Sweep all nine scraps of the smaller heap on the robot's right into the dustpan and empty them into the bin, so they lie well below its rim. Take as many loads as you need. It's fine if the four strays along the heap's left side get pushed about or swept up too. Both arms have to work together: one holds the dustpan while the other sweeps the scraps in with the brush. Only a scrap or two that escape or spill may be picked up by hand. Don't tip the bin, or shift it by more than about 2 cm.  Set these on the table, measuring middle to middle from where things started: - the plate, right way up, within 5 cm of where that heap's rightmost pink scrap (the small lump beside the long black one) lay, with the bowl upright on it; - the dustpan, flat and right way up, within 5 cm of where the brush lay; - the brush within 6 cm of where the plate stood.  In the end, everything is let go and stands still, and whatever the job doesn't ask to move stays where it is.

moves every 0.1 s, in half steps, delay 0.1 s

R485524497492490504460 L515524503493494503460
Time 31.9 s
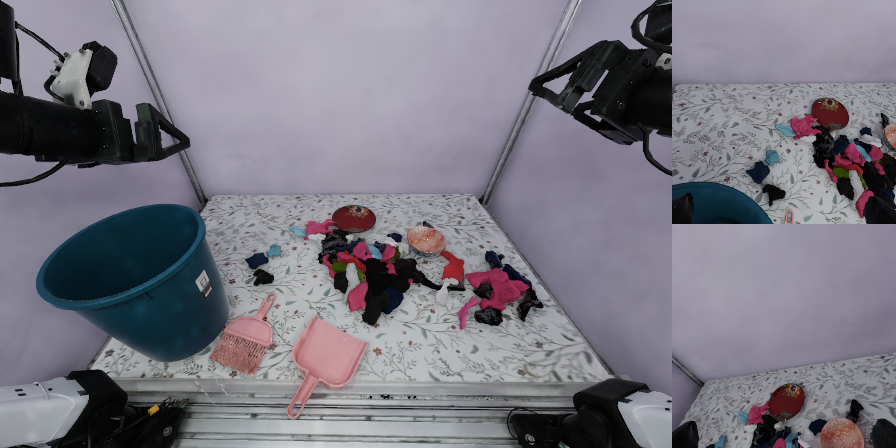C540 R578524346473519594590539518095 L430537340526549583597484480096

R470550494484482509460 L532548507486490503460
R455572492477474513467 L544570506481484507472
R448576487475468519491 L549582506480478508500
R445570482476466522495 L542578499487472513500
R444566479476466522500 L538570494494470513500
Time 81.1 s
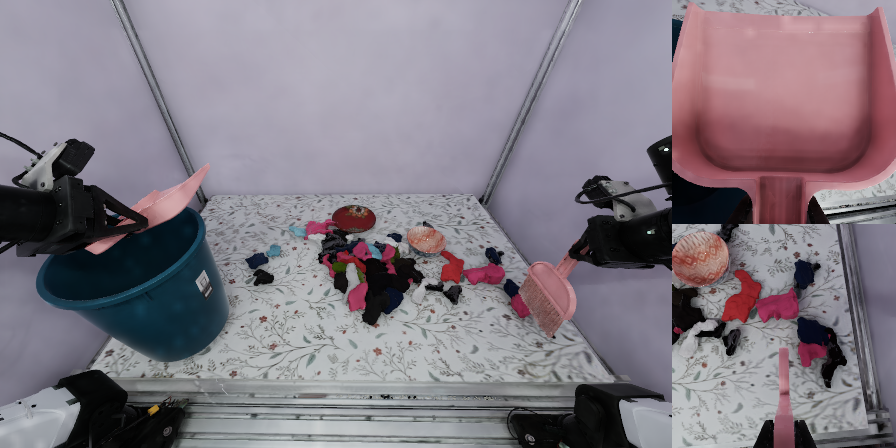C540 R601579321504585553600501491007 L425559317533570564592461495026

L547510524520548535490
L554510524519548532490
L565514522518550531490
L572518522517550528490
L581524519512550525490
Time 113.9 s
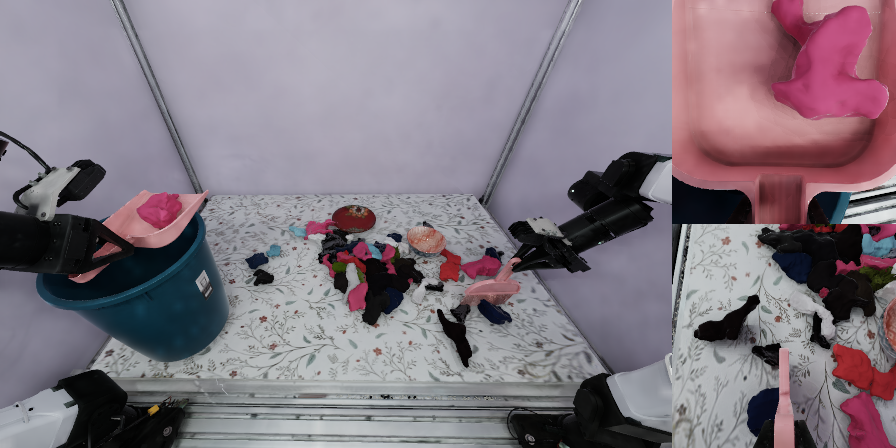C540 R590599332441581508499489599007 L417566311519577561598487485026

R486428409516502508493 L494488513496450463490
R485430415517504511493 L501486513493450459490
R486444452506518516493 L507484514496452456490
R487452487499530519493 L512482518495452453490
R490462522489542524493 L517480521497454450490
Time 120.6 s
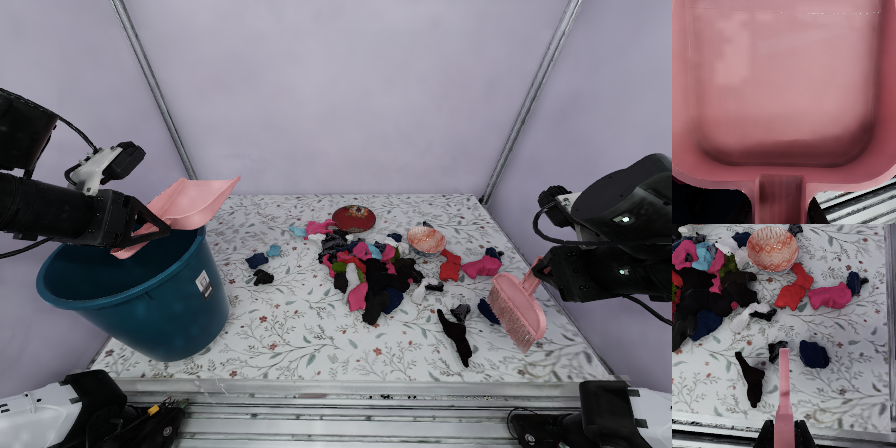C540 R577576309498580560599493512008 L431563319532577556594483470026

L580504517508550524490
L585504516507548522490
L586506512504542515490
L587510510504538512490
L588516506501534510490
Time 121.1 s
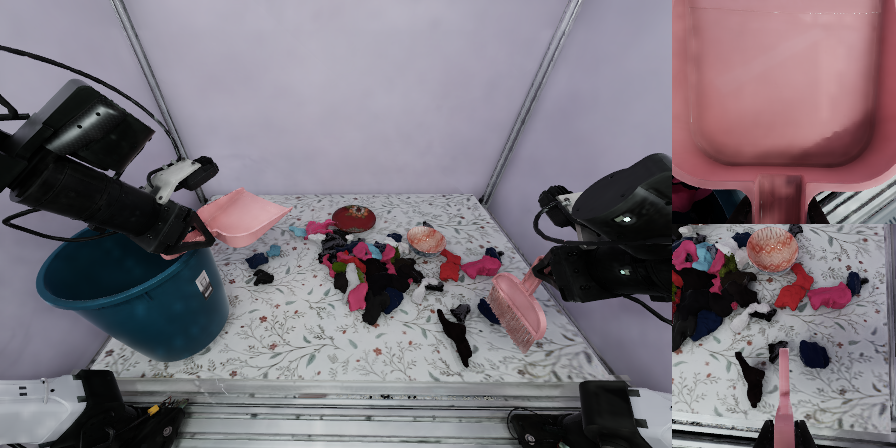C540 R577576309498580560599493512008 L446570320533584542582497443026

L589518504500532507490
L591520501501530506490
L590522498501528503490
L591524494500528500490
L591524494501526498490
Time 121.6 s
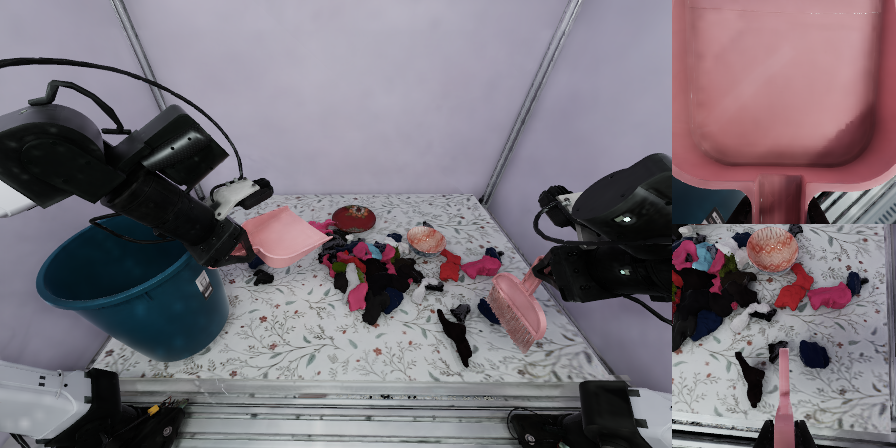C540 R577576309498580560599493512008 L461578319532589532570500429026

L592526492502526497490
L592528489502526497490
L591532486502524497490
L590536484501524496490
L590540481501522496490
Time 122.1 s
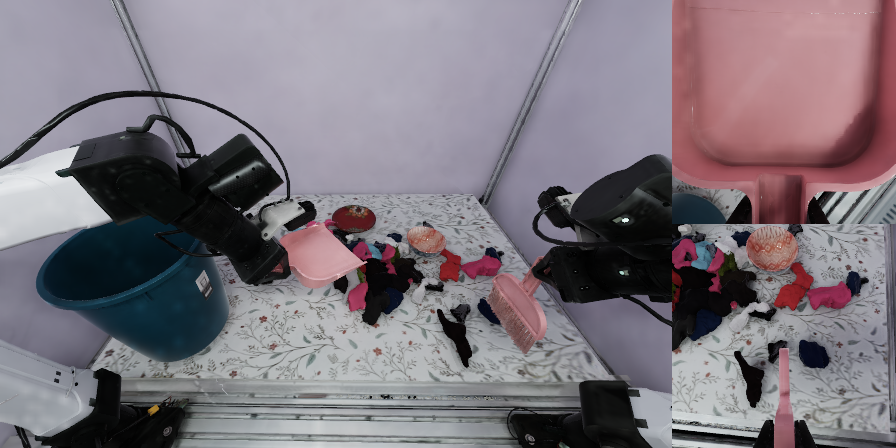C540 R577576309498580560599492513008 L476585316534591526560501420026

L588544480501522496490
L586548476501522496490
L584552475499522497490
L582554471499522497490
L581558470499522497490
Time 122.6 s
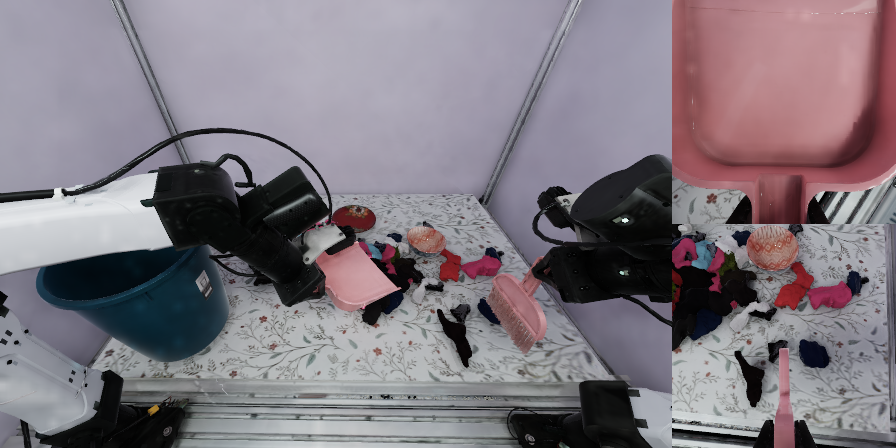C540 R577576309498580560599493513008 L491594312536591521550500414026

L579558469501520496490
L578558466501520496490
L577560465501520496490
L577560465501520496490
L576560466502520494490
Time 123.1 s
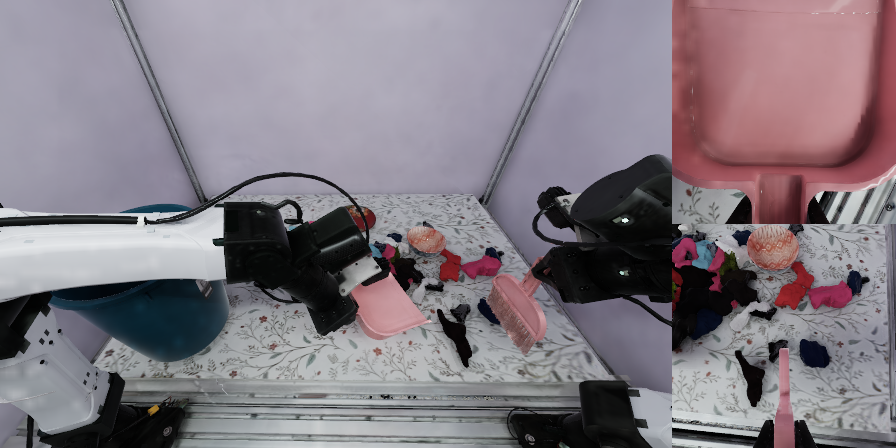C540 R577576309498580560599493513008 L504605306538591517541500409026

L576558466502520494490
L569564469499518497490
L564570473499514502490
L552572484497512505490
L544562491496508507490
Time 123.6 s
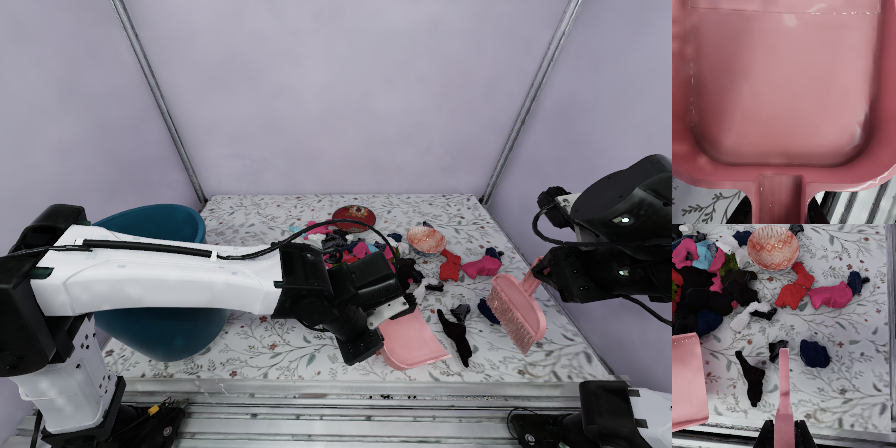C540 R576576309498580560599493513008 L514620301536592513533501406026

L536544497497506505490
L530530498498506503490
L524526497
L519522496497506501490
L517518497
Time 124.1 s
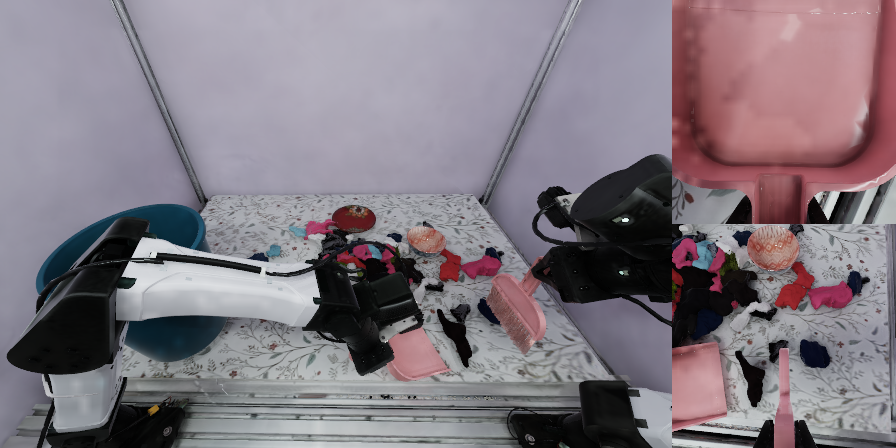C540 R576576309498580560599493513008 L517630301531594511532501405026

L515516496
L515512496499506497490
L515510496499506497490
L512516496
L509522494
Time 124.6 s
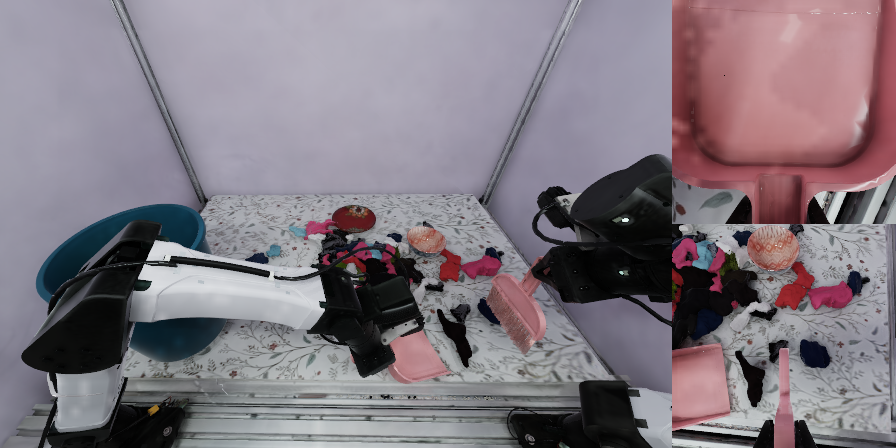C540 R576576309498580560599493513008 L518633301530595511532501405026

L509522494
L506516494
L504516493
L500514493
L500514493
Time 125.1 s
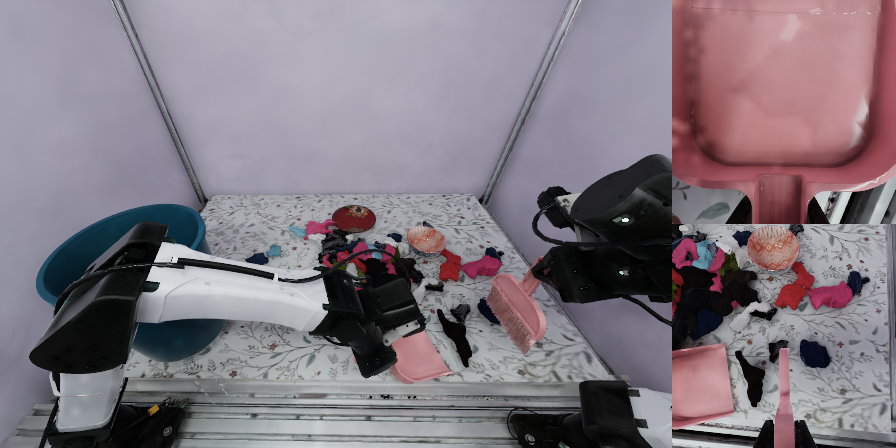C540 R576576309498580560599493513008 L520634301532594511532501405026

L498516492
L498516492
L498514492
L497510493
L499506494
L498504496
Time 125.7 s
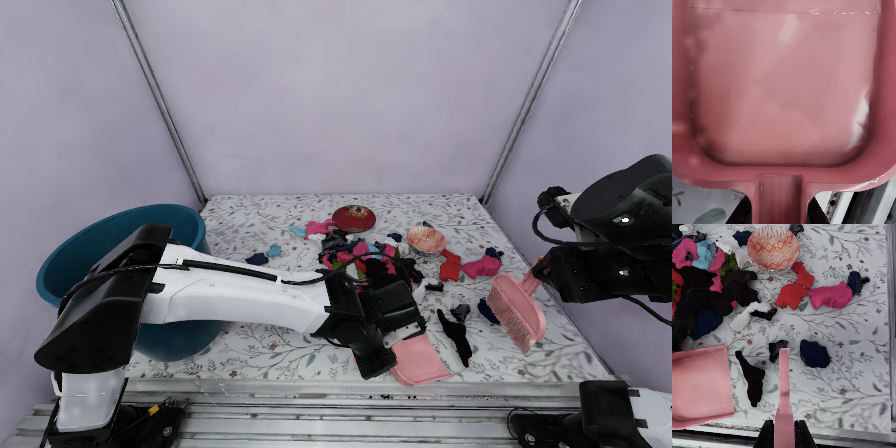C540 R576576309498580560599493513008 L520635301532594510530500405026

L497504498
L497504498
L497504498
L496502499
L496502499
L496502499
L497502498
L496502499
L496502499
R481520492501496491493 L497504498
R462540482502492482493 L496504499
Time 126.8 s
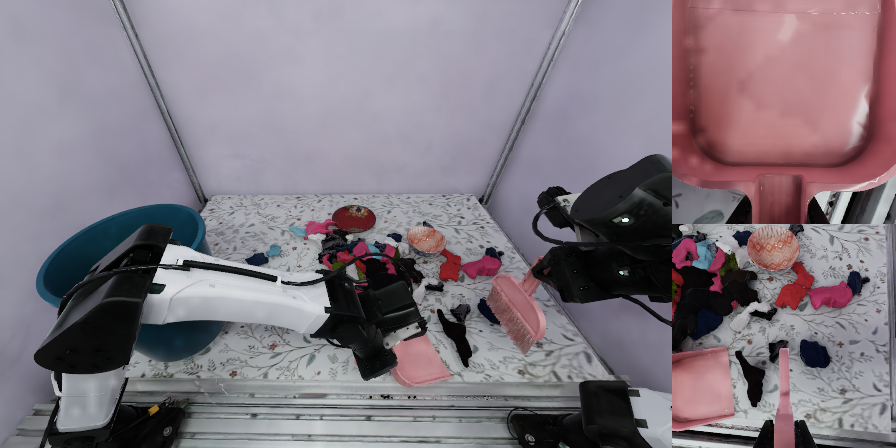C540 R576576309498580560599493513008 L520635300532594510529500404026

R450560478503492473493 L496504499
R453564483507498471493 L497504498
R467568495512508472493 L496504499
R476564500515510474493 L497504498
R482552505516510484493 L496504499
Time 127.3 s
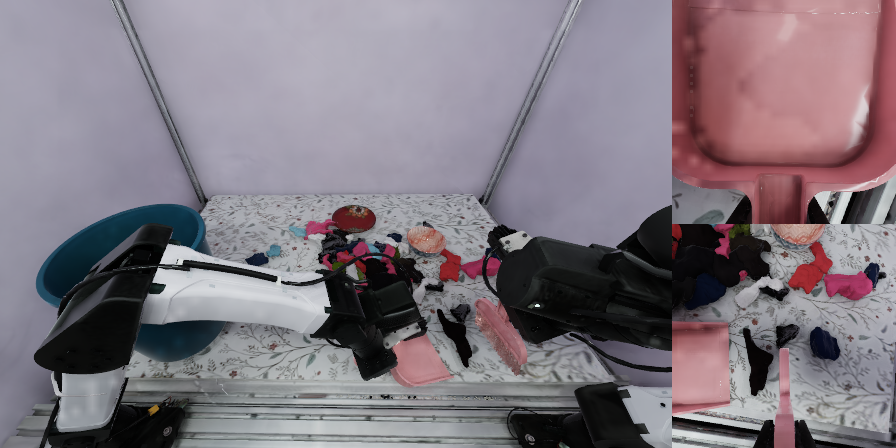C540 R567590304507581558594476522008 L520635300532594510529500404026

R484544509515508488493 L497504498
R492536509513506494493 L497504498
R496528509513504499493 L497504498
R500526507512502501493 L497504498
R502526508510502499493 L497504498
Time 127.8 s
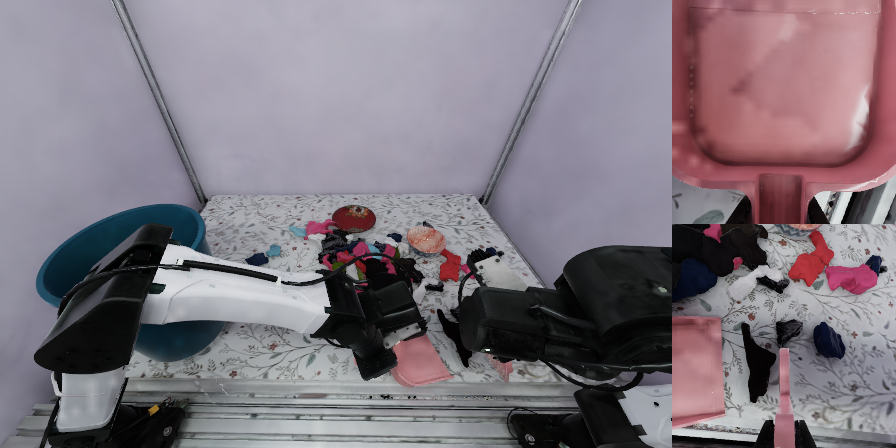C540 R564600304514579560593469519008 L520635300532594510529500404026

R502526508510502499493 L497504498
R502524508510502499493 L496504499
R502514508510502499493 L496502499
R504504505508502498493 L497502498
R506496502503492509493 L496502499
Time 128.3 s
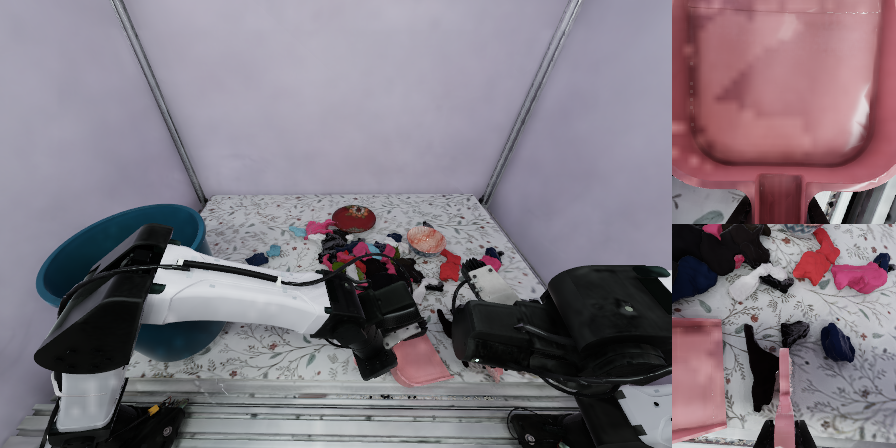C540 R563605304513578562594470518008 L520635300532594510529500404026

R509492501498482521493
R506490513494476534493
R499488523489476541493
R476494532488482540493
R454498529488482535493
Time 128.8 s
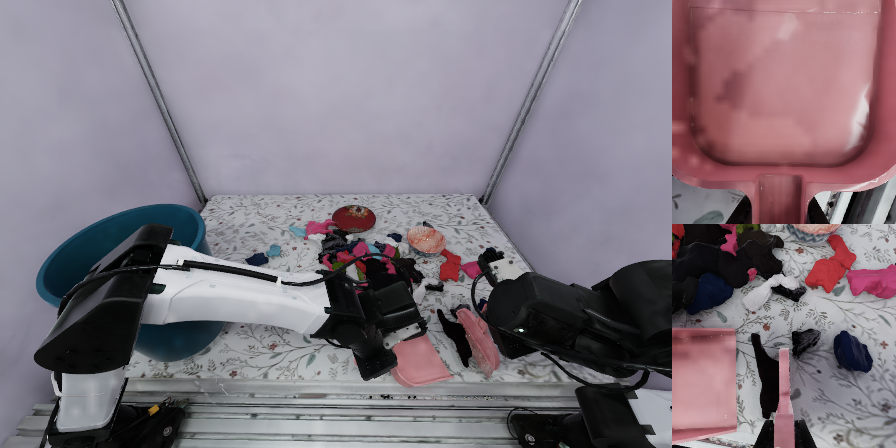C540 R566603307495579561597489523007 L520635300532594510529500404026

R434502516490484522493
R425502505493486514493
R422500494494488508493
R425492490496492507493
R430490486497498505493
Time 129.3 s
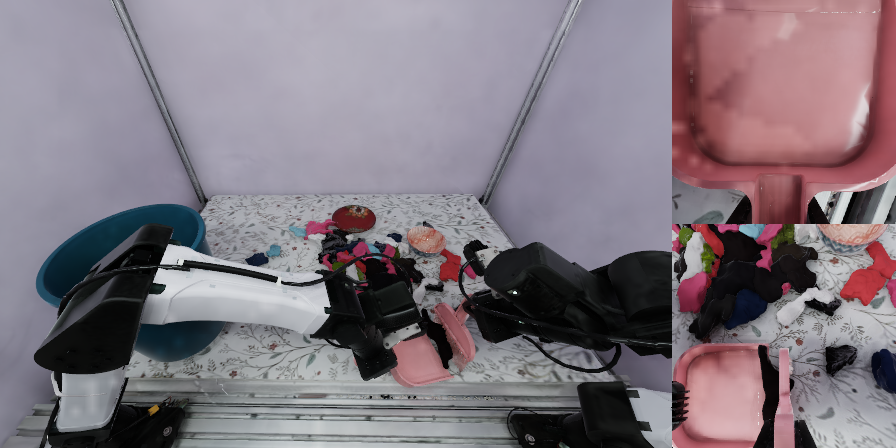C540 R557603311482580558596500529008 L520635300532594510529500404026

R435492485
R457462488498504506493
R477432494498504506493
R499404502500504507493
R511396502501500503493
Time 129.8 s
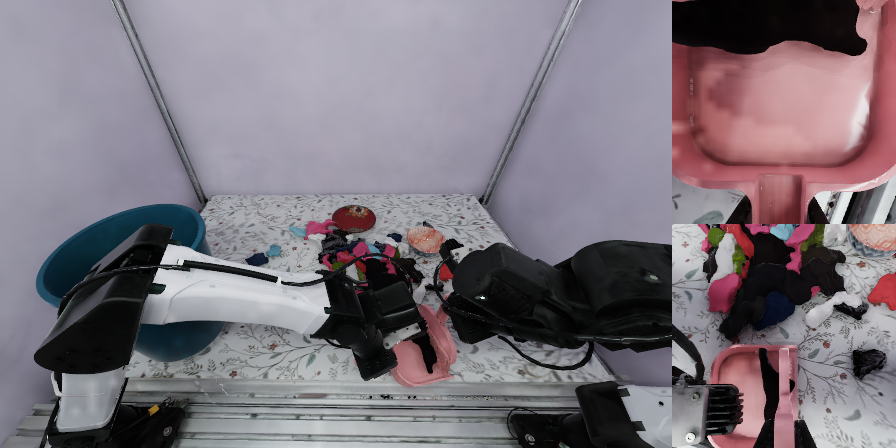C540 R548599309480580556595502531007 L520635300532594510529500404026

R540426512501490496493
R565452522501478488493
R585476531503468485493
R586480529504456486493
R580492525504448486493
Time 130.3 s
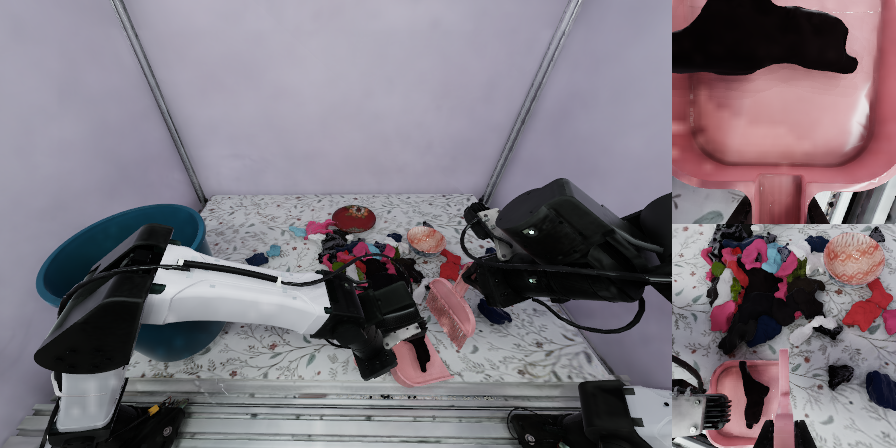C540 R557586315478579558594502533007 L520635300532594510529500404026

R568498524504442486493
R555500525504436486493
R547496527507432490493
R543492526508430491493
R540490527509428494493
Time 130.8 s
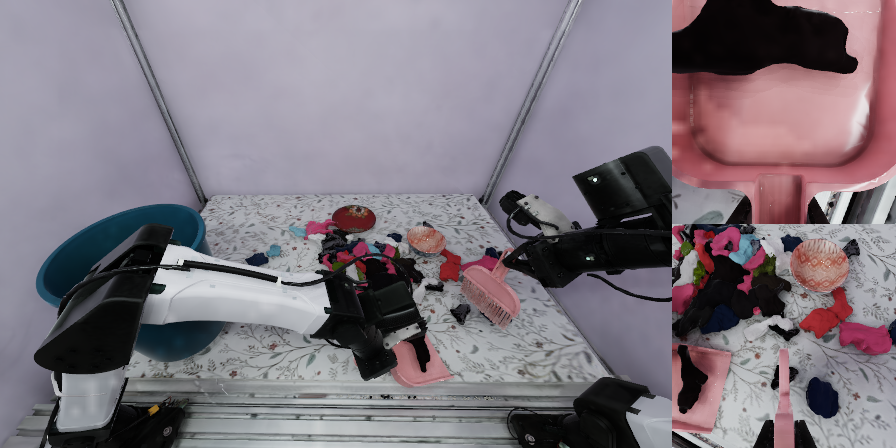C540 R577585323475580555587493549007 L520635300532594510529500404026

R540488527509426494493
R539480528511426495493
R539472528516426498493
R537474527518428498493
R519500508522436496493
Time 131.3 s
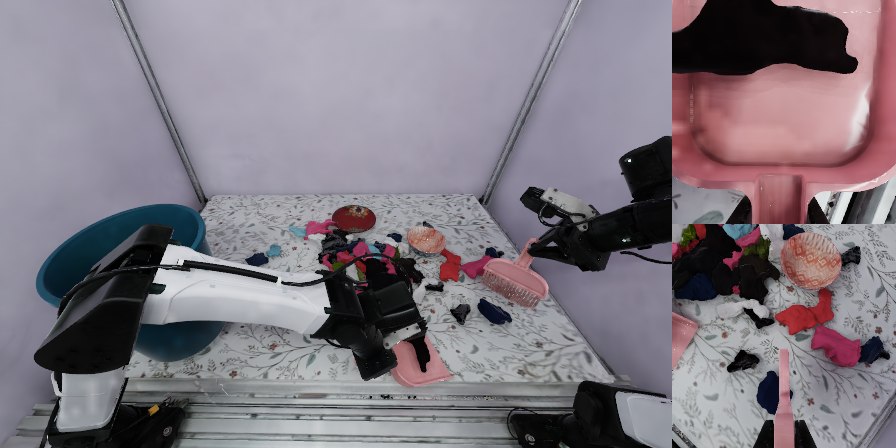C540 R593587332467582546570488571007 L520635300532594510529500404026

R500524493528446495493
R476542474531460494493
R466548472531472494493
R471522485528482497493
R481510504523488501493
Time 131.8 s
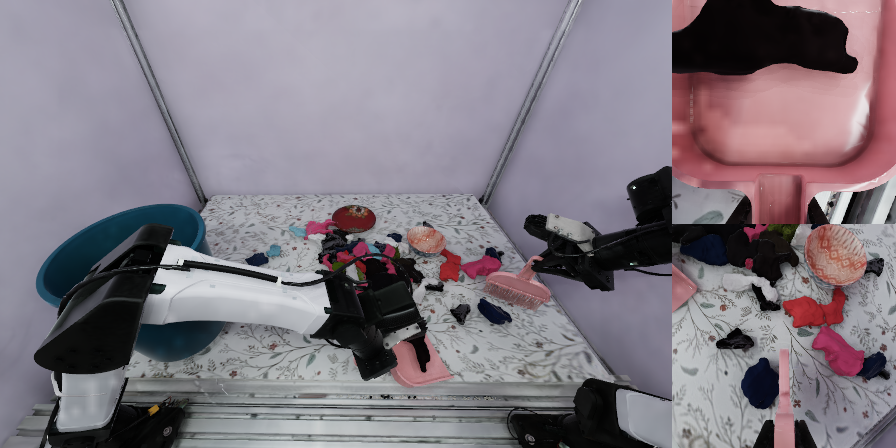C540 R596596328463581546551477583008 L520635300532594510529500404026

R484512513517490504493
R484524513510492507493
R482522509507492507493
R482512509510492507493
R483500508510492507493
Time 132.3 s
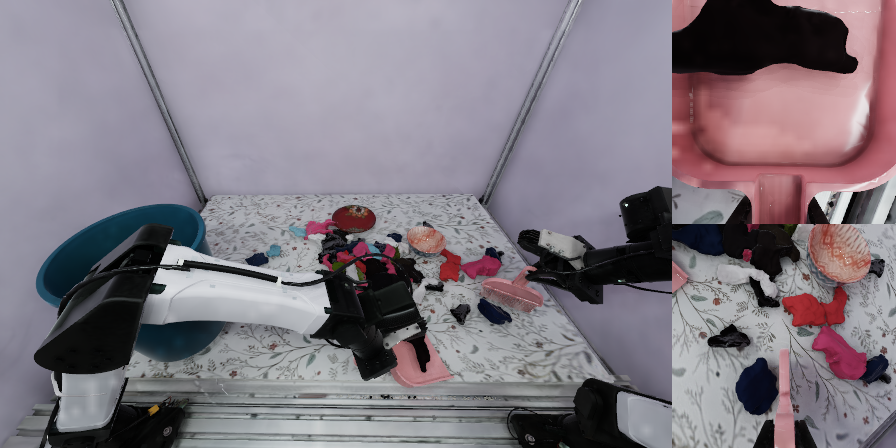C540 R596602328464579549550472582008 L520635300532594510529500404026

R482500505507492507493
R481500504507492507493
R481504504507492507493
R482508502506494509493
R481508499504494508493
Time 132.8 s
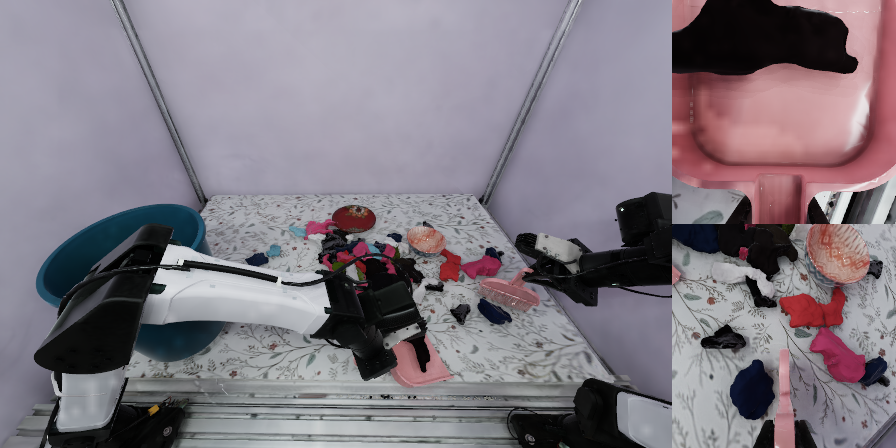C540 R596604329463578551549470582008 L520635300532594510529500404026

R483504500502494508493
R484504499500494507493
R485502497498494506493
R485502497498494506493
R485502497498494506493
R485502497498494506493
R485502497498494506493
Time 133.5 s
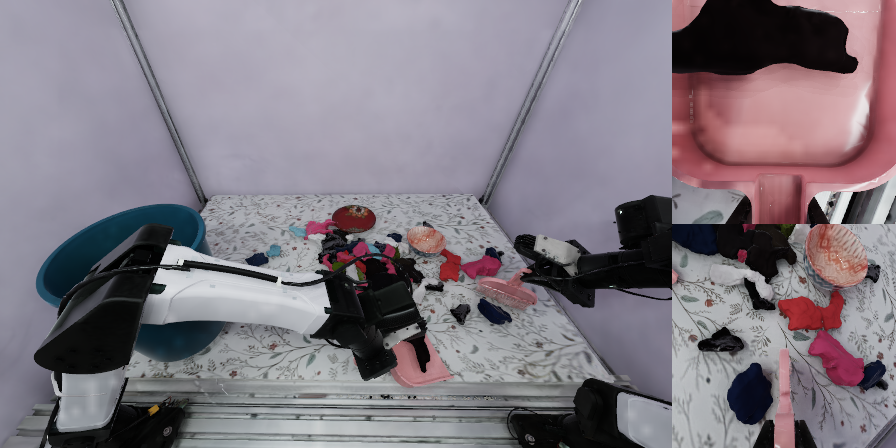C540 R596605330463577552549469582008 L520635300532594510529500404026

R487502498498496506493
R489500498498498506493
R492500497
R497500498
hold
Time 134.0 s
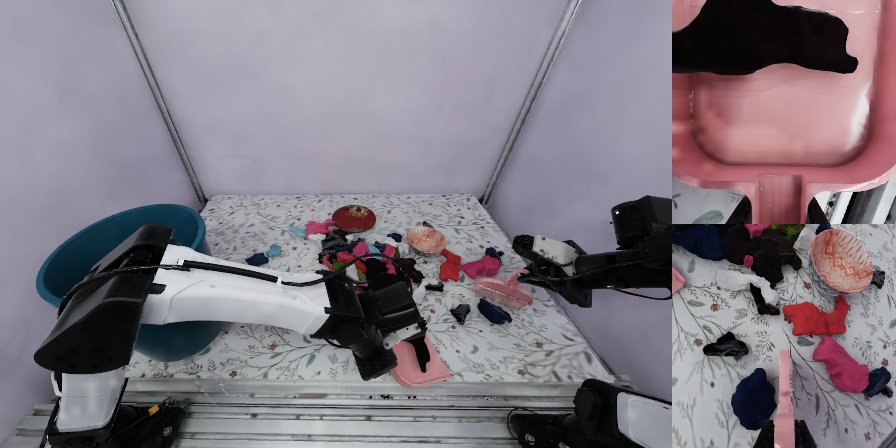C540 R594605330460576551547470583008 L520636300532594510529500404026

hold
hold
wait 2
R496496499488510507493
R490490501478520514493
R486488500468530522493
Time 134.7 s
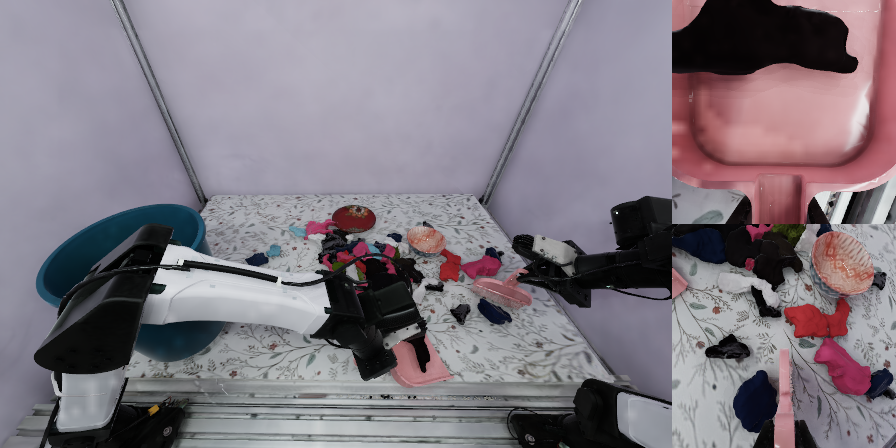C540 R593605330459576550549472583008 L520636300532594510529500404026

R487484501463536523493
R491482496464542524493
R491484492464546524493
R482488481472548520493
R471490471478548514493
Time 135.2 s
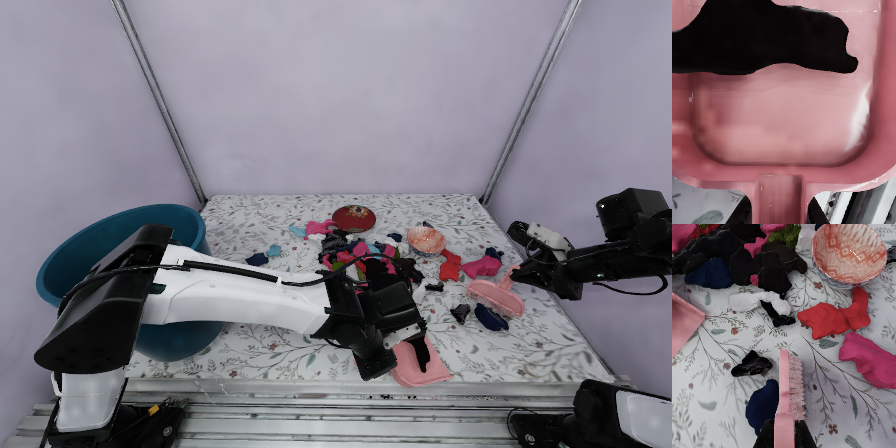C540 R590604330455578543565496575008 L520636300532594510529500404026

R464490464487548506493
R466496461492550502493
R472500469494552498493
R479500481498556496493
R481500489498558496493
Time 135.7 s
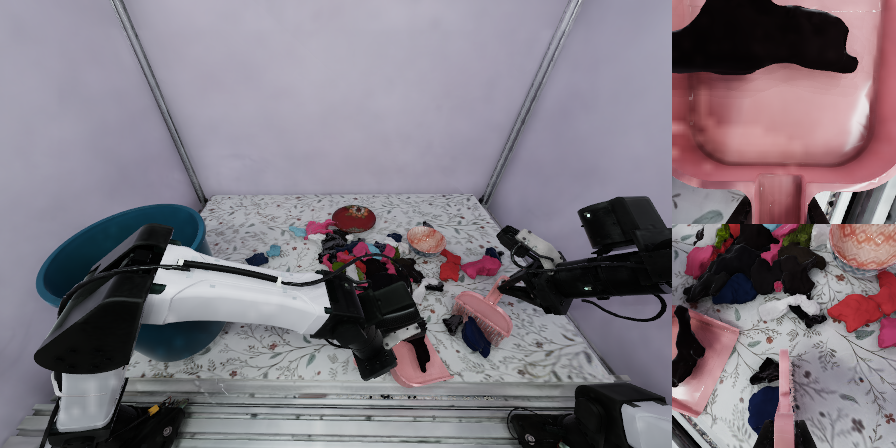C540 R578603321458579544577506563008 L520636300532594510529500404026

R483500493499562494493
R485500497502562494493
R486500500503562495493
R486498503505560496493
R485494504507556497493
